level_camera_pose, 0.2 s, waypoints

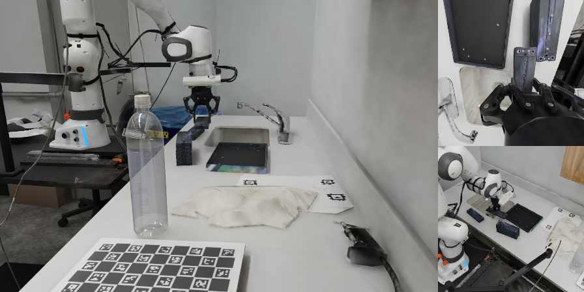R -66 281 1316, 1 100 1, -100 1 1, 54. Camera 387, 0 28 96, 100 1 0
R484570579501600501400501501054

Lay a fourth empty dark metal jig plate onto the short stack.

R484566571499600500400499496015
